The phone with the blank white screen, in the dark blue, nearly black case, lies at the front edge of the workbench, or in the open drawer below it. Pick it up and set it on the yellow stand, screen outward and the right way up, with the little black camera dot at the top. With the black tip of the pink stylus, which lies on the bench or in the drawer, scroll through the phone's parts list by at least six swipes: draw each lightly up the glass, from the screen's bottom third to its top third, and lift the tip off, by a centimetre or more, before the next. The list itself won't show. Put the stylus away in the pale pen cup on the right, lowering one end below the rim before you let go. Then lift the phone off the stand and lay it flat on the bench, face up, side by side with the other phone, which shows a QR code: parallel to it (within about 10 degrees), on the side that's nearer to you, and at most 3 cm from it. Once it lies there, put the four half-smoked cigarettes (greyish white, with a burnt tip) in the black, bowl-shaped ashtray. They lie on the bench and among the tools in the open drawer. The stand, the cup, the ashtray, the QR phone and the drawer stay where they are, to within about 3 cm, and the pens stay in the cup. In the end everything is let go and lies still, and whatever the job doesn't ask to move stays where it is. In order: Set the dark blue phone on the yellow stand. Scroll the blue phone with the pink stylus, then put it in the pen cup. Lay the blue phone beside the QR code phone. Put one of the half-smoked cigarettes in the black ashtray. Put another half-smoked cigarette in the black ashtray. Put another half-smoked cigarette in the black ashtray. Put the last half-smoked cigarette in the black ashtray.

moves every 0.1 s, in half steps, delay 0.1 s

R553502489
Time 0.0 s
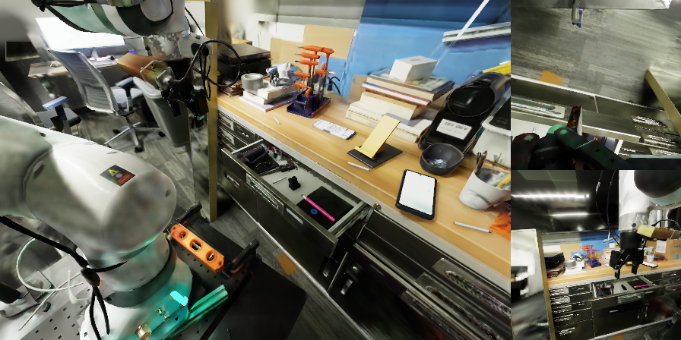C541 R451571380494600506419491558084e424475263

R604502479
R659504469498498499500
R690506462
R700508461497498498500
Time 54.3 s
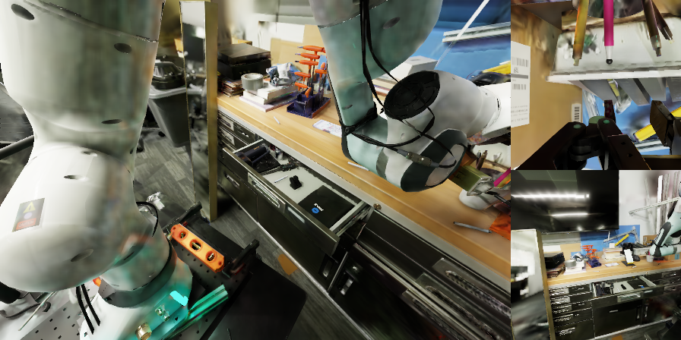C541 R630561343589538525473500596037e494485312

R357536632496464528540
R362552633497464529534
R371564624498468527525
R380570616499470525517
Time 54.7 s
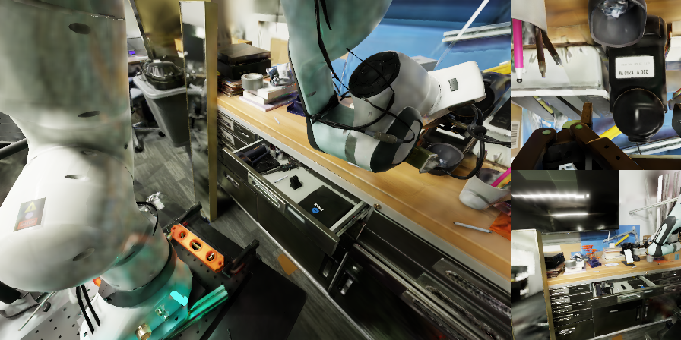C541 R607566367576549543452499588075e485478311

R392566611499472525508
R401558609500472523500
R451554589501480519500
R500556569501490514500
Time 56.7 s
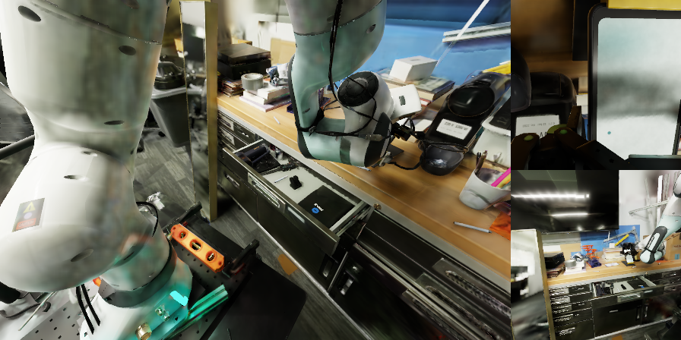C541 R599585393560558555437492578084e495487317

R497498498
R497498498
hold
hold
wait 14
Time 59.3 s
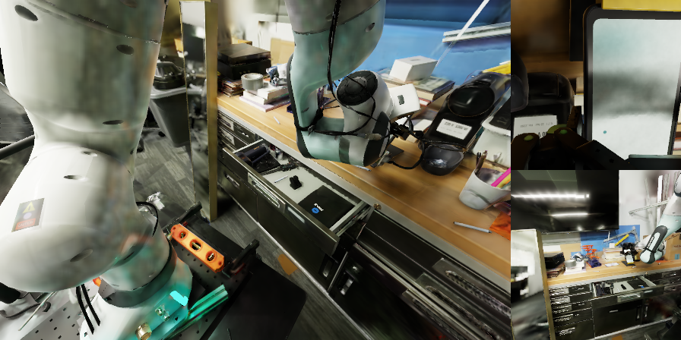C541 R598585393560558555438491578084e494486318

R511508513493514492500
R511510513489516491500
R511512509487516490500
R511512504487514490500
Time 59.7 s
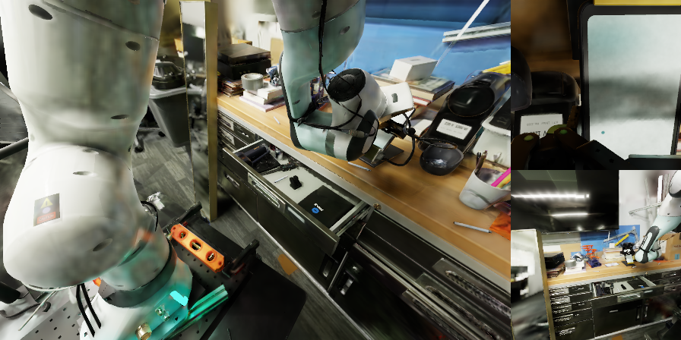C541 R599585395565558549443494582084e492486323

R510510503491508492500
R511510502492504493500
R513510498494502494475
R513510498494502494475
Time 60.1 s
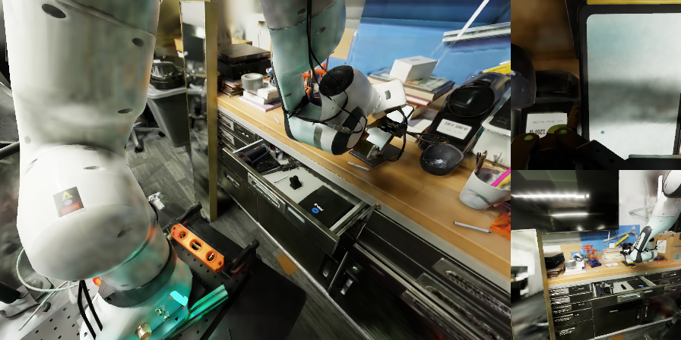C541 R599585395568558544447497585082e488486327

R512510500494502494478
R512510500496502495479
R518492505496500495479
R525474509496500495490
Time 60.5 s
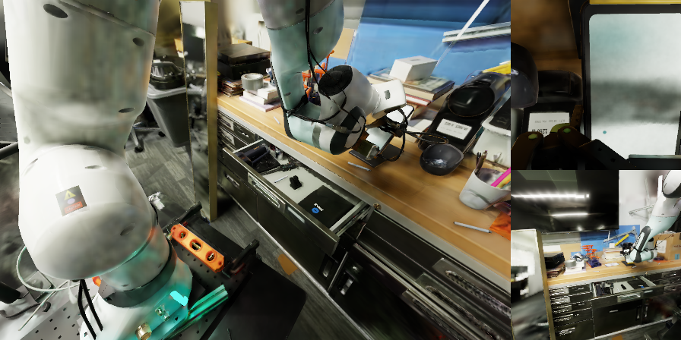C541 R600585395569558543448498585080e488486328

R504446500498502499490
R486418492501502503490
R451420504512516528490
R415432516523528552490
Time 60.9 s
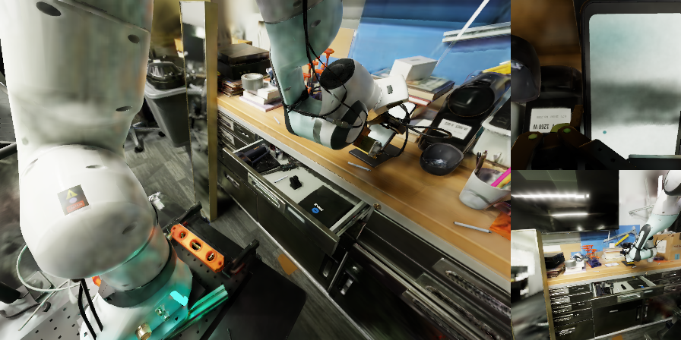C541 R600582395568560542449498586080e485484327

R392458535530542573490
R384476549532550581490
R388496546527560582490
R394512548523566580490
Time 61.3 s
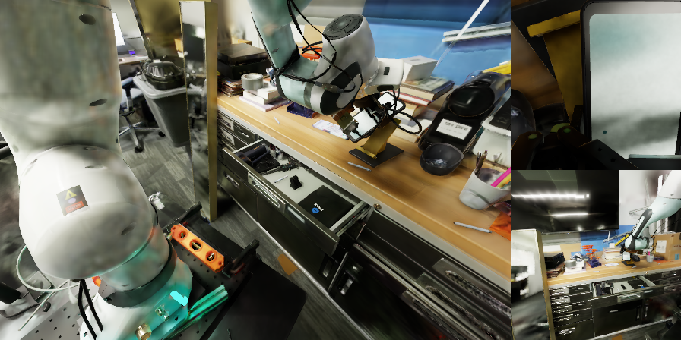C541 R584579400549579536476472593080e475476321

R403528553514576575490
R414540554508582571490
R435548569497588565490
R458552582491590560490
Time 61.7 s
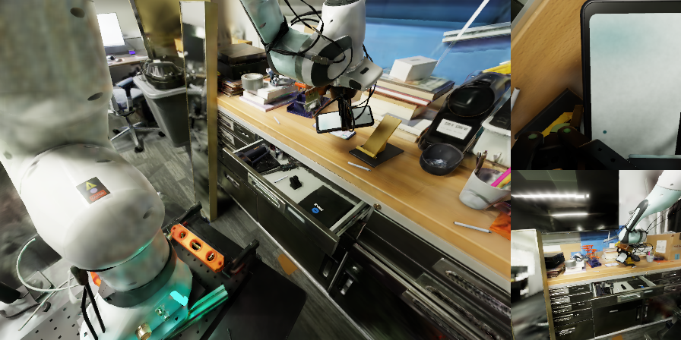C541 R569585405527592527518467593080e471475323

R479566589483588550490
R489584591477584544490
R502594565478562531490
R508596542482540520490
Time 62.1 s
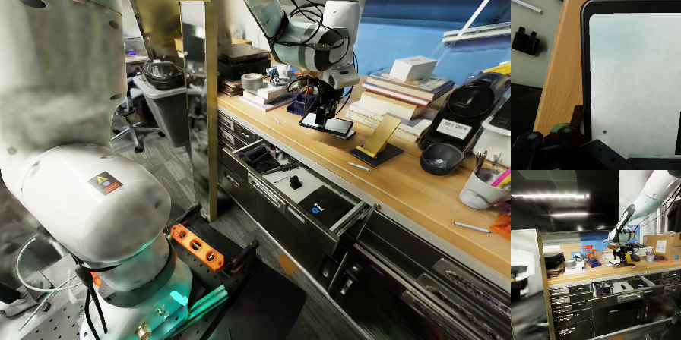C541 R559597415505599509563490577080e474482334

R517566523488522509490
R520532514494514503490
R520500514499510502490
R514484515500508500490
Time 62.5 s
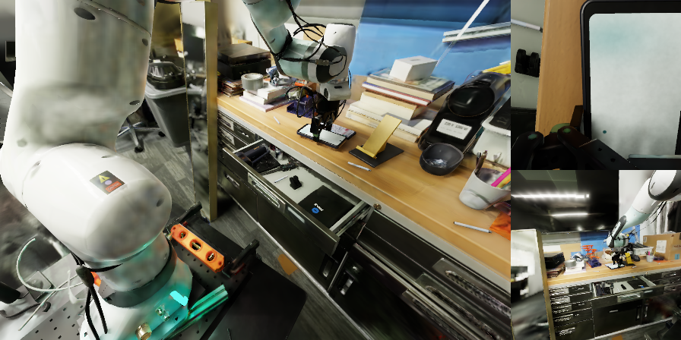C541 R559608416502600503568497573080e478489342

R513482514502508501490
R511486513503508499490
R507492511501506498490
R506498506
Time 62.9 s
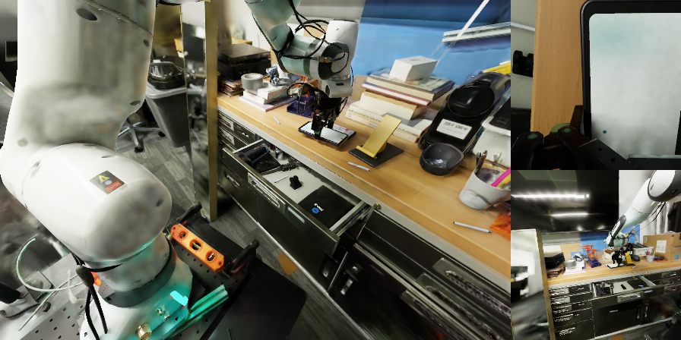C541 R560605418502600503570496572080e479490342

R502502504
R502504501
R500504500
hold
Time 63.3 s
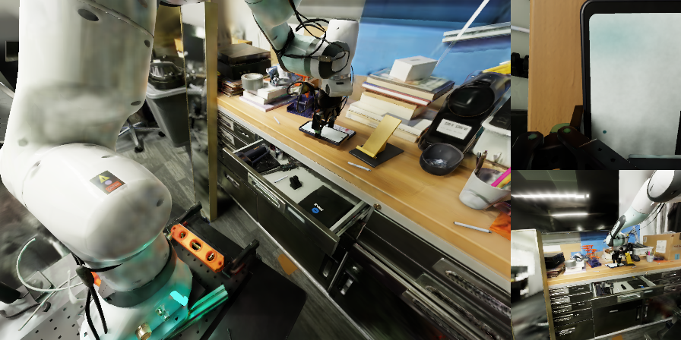C541 R561605418502600503571496570080e479490343

hold
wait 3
R500510496499500502490
R498520492
R496528491496500502490
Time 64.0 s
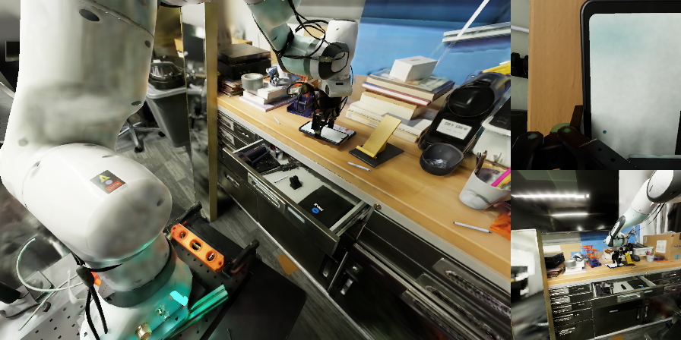C541 R561606418502600503571497571080e479490343

R494532490
R494528490496500502490
R495524493
R498514496499500502514
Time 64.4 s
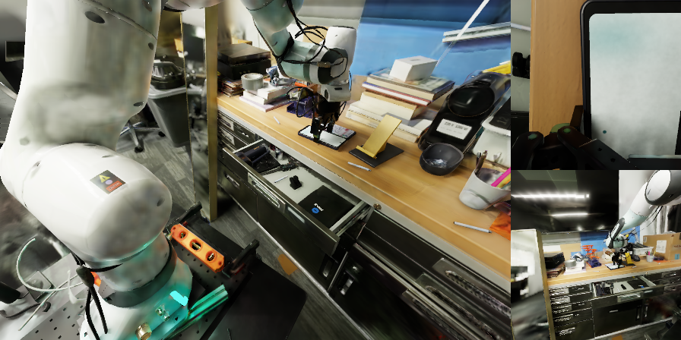C541 R560610417501600501571499571080e479492344

R499508497
R499508497
R498508496
R501492503502500501500
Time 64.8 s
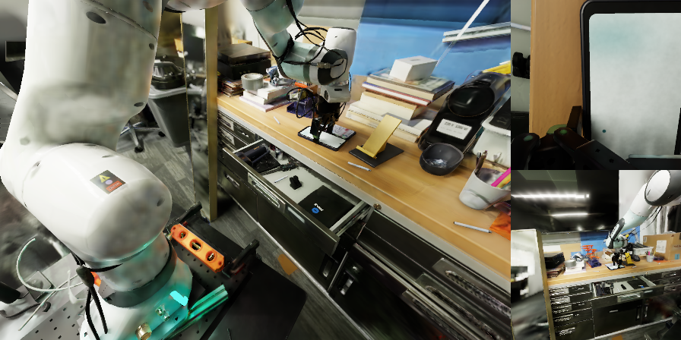C541 R560610417501600501571499571084e479492344

R505476507504500498500
R508454514506500497500
R509436517510500494500
R498418515508502498500
R487406511505504499500
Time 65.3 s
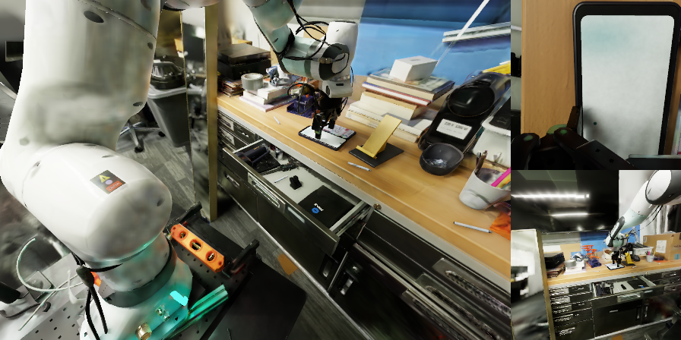C541 R562605419503600504571495571084e479491343

R442406533501516503460
R404408555498528503460
R372420583497538505460
R358432598495544504463
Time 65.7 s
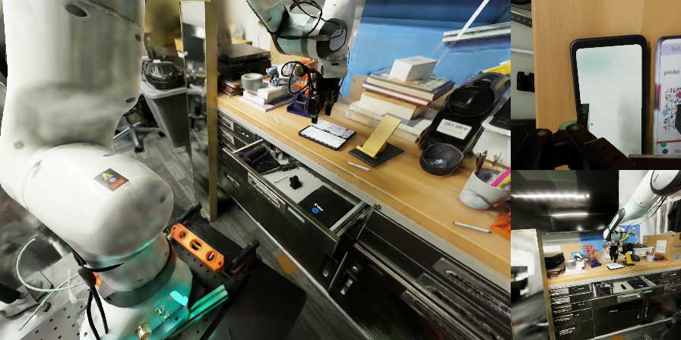C541 R552590428502600506579495562062e473487342

R362452608494546503473
R373468612494548503481
R387484613492548502490
R398500614493546500500
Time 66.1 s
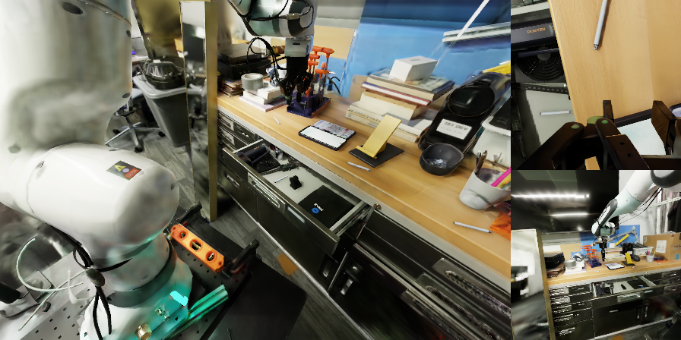C541 R529582446500600504591499541034e466487346

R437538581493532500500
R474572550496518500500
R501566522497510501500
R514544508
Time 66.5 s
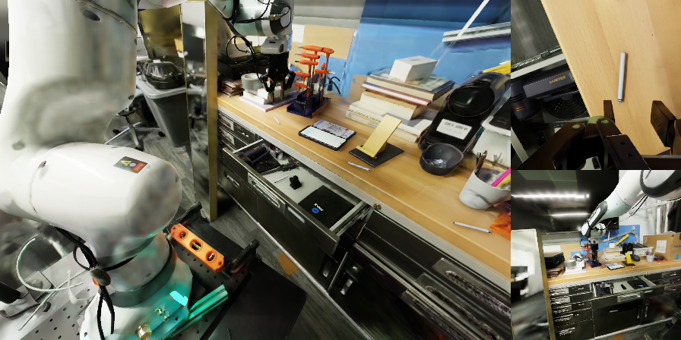C541 R520589455500600500596500529034e464492352

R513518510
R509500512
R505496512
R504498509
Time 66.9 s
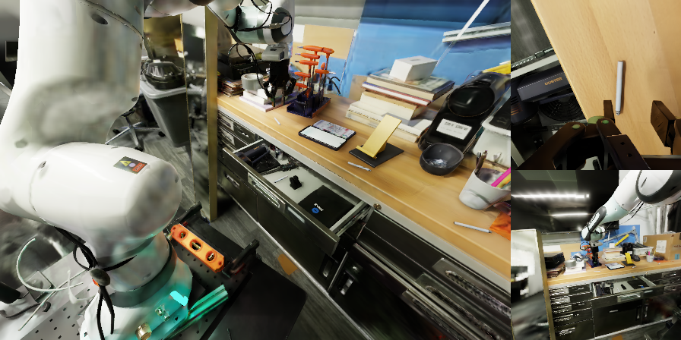C541 R521590455501600499596500528034e464494354

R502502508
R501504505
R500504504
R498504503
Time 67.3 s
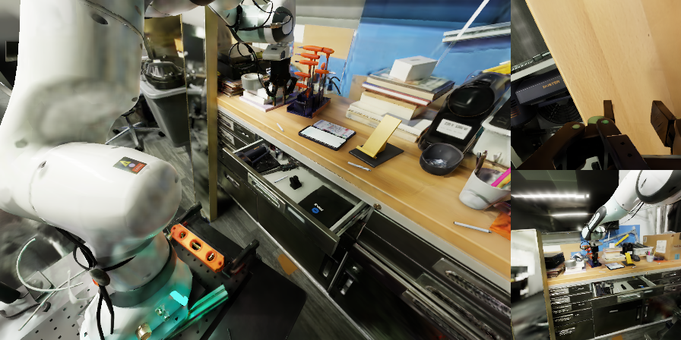C541 R522590456500600501596500527034e465494354

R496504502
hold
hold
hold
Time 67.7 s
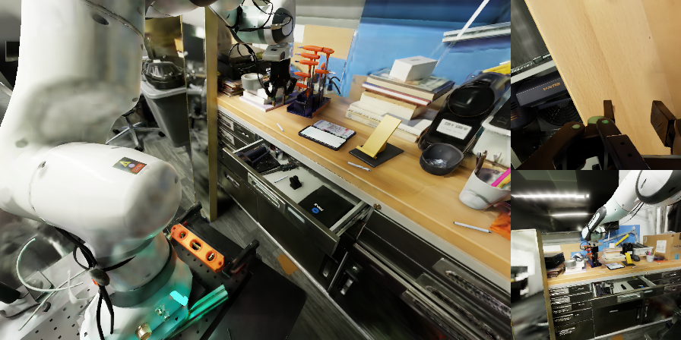C541 R521591456500600501596500527034e465494354

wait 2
R505486475
R508474449
R514462411
R514452375
R508484385
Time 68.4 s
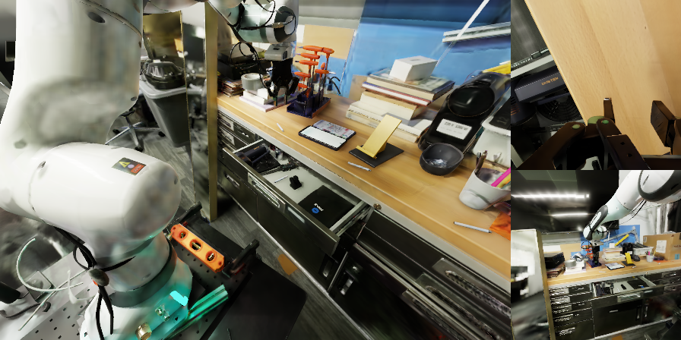C541 R524588450500600502597500526034e465491351

R498520407
R490530437
R487528458497494498500
R489512471498494496500
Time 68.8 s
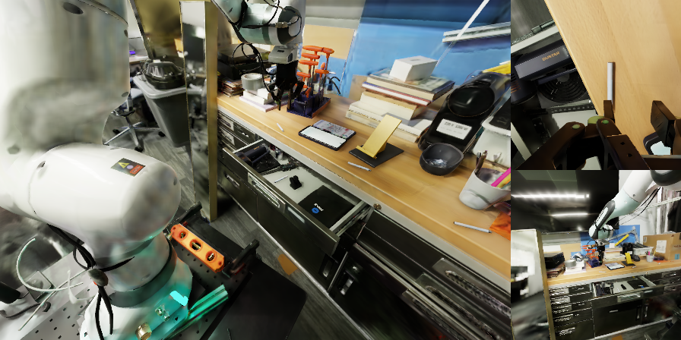C541 R525590442499600502597501525034e465486345

R491500479498494496500
R492494482498494496500
R492492482498494496500
R494492483
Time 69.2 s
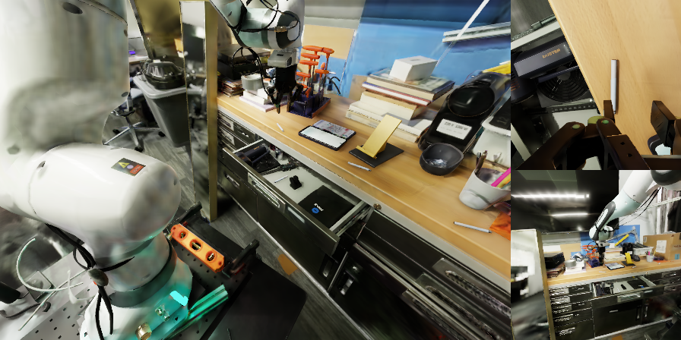C541 R524591441499600501596500526034e464485345

R496494486
R500496488
R501500494
R504502498
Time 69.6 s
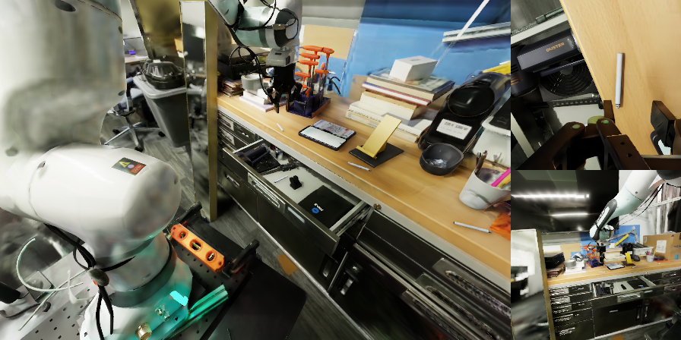C541 R524590439500600501596500528034e463484343

R503504502
R502502504
R502502504
R502502504
R502502504
R502502504
R502502504
R502502504
R502502504
R502502504
R502502504
R502502504
R502502504
R502500504
hold
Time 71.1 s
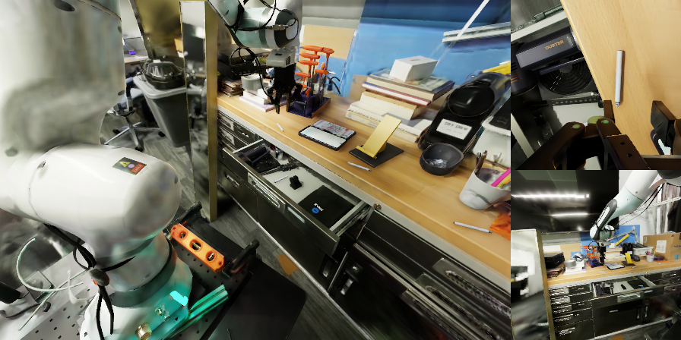C541 R524591439500600501596499528034e463484343

hold
hold
hold
hold
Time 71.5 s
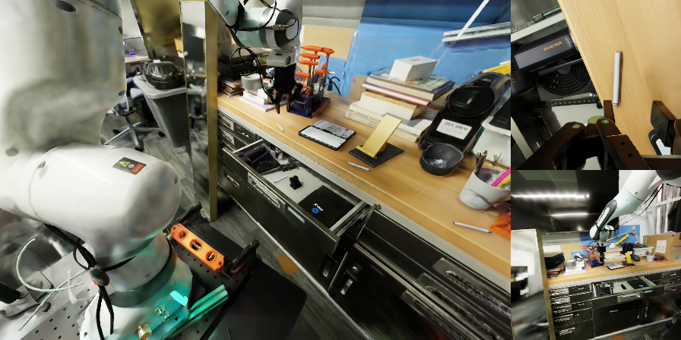C541 R524591439501600501596499528034e463484344

hold
R495526501
R494554503
R492578507
R488594509
R487582506
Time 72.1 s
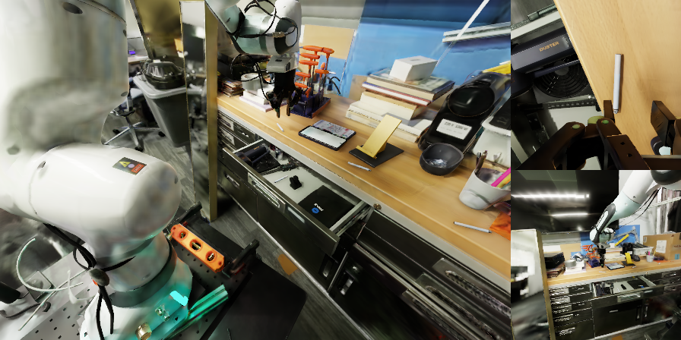C541 R525597439501600500596499528034e464486346

R486562504
R487538502
R487520502505500503500
R486512501504500505500
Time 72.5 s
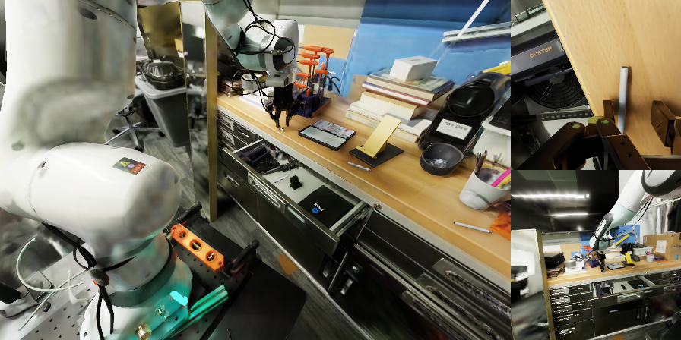C541 R525607440502600499596498528034e465490350

R486512501504500505500
R487512499504500505500
R487514499504500505500
R487514499
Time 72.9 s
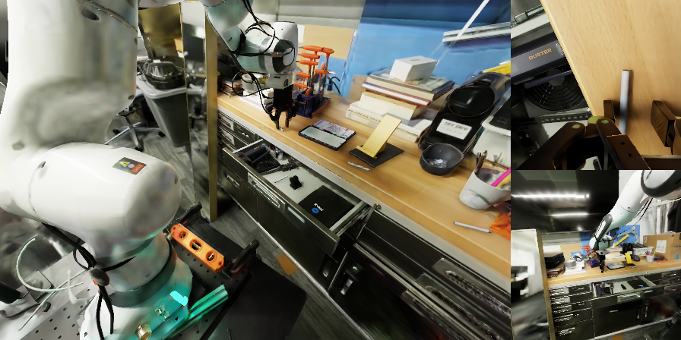C541 R524608440502600499596499528034e465491351

R487514499
R488516497
R488516497
R488518497
R488518497
R488518497504500505465
R488518497504500505465
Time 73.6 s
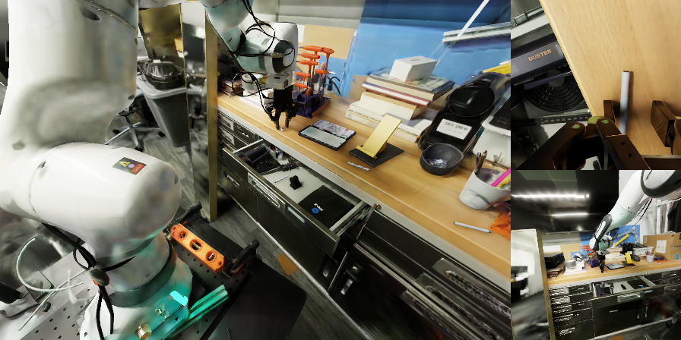C541 R524608440502600499596499528031e465491351

R489518496502500504468
R490520494502500504477
R490520494502500504486
R492520493502500504494
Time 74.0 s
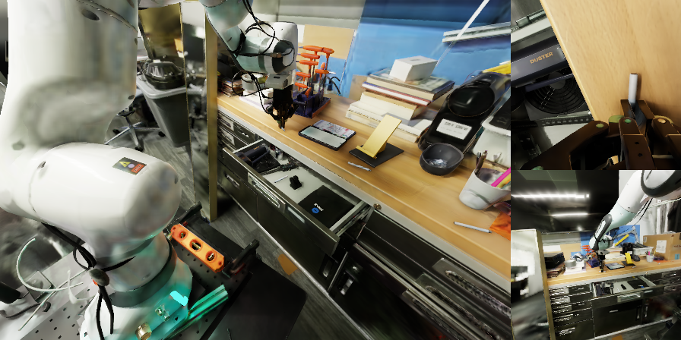C541 R524608441501600500596499528006e465491351

R492520493502500504494
R492520493501500503494
R492520493
R492520493
R492520493
R492520493
R492494493
R492468493
R510434483503492499494
R528400472505484496494
R571386441506466490494
